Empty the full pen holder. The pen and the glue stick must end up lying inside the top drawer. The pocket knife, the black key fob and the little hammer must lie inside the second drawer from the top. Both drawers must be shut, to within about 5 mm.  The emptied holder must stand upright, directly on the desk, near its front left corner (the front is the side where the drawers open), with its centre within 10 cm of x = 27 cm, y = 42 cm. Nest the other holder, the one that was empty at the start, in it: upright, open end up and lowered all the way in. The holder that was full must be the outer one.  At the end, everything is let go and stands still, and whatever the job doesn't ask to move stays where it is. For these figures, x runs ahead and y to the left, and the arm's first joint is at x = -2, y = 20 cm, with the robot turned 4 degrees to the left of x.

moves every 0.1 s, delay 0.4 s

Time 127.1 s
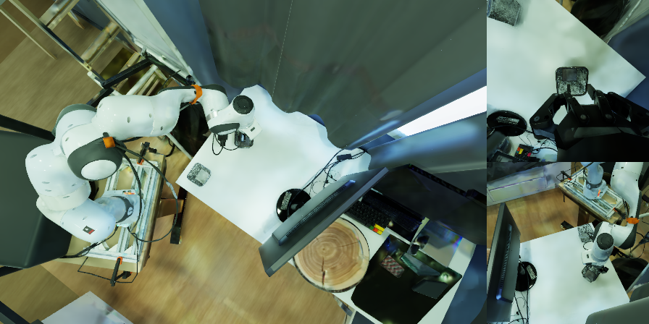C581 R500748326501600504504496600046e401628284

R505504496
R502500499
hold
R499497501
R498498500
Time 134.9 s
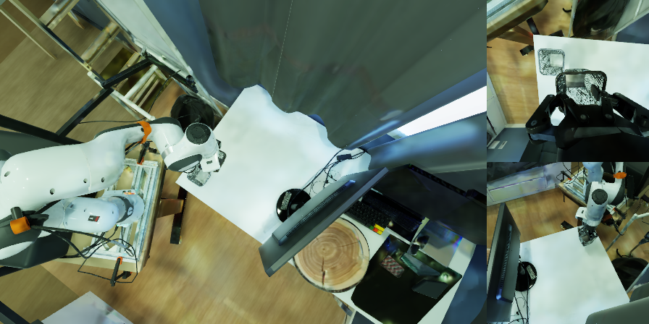C581 R464732289499600495550505587062e378600246

R487499504505501499527
R489499507505501499527
R491499507505501498527
R491499507505501498527
R492500507505500498527
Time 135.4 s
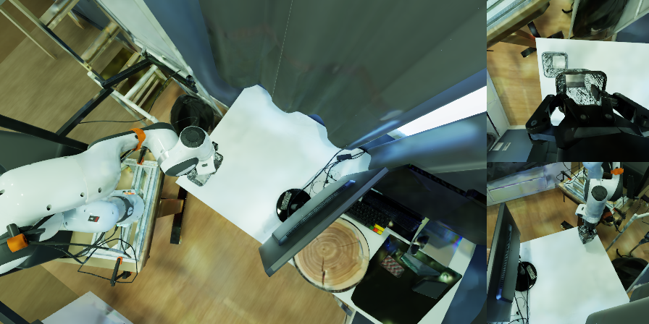C581 R461732287499600496552504585062e377599239

R492499507504500499527
R494499505503500500527
R497499503502500500527
R500500501500500500527
R501501499500500500527
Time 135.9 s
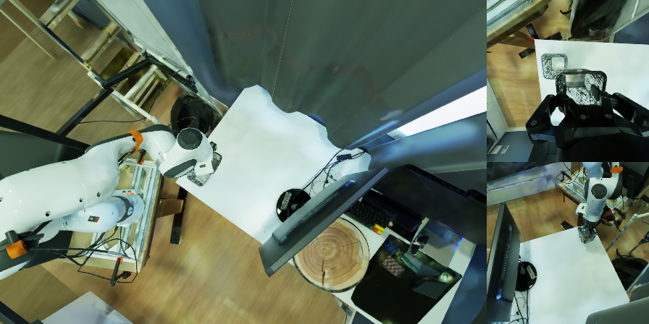C581 R459732288500600499553501585062e377599236

R502501499499500500527
R502501499499500500527
R502501499499500500527
R502501499499500500527
R502501499499500500527
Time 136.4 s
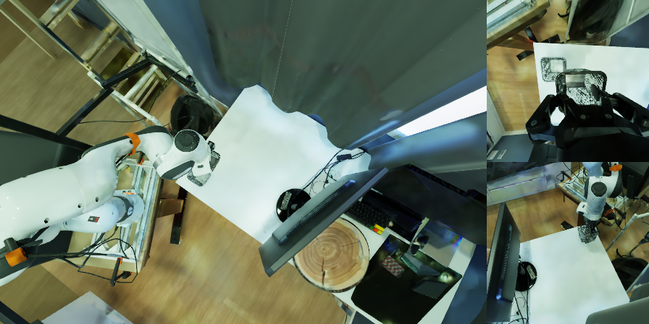C581 R458731289500600501553499585062e376599234

R502501499499500500527
R502501499499500500527
R501501499499500500527
R501501500499500500527
R501500500499500500527
R502500501500500500527
R502499501500500500527
R502499501500500500527
R501499501500500500527
R501499501500500500527
R500499500500500500527
R499500500500500500527
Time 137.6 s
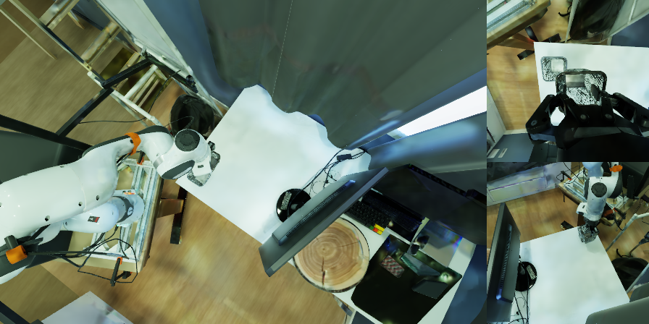C581 R459732288500600500553500585062e376599235

R499500500500500500527
R499500500500500500527
R488502490500501500527
R477505480500501500527
R476505481501501500527
R467504479503501501527
R462502478504501500527
R468501484505501500527
R467506486505501500527
